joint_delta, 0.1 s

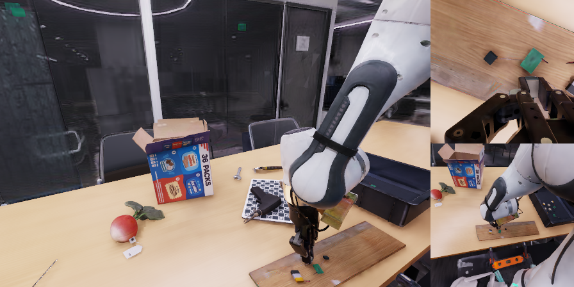R joints 20 13 -9 -151 2 154 -8, 366 60 32, -19 -6 -98, -28 96 0, 18. Camera 106 480 506, 83 -46 -32, -49 -87 -2

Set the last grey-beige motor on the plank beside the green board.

R497505502501514513500482
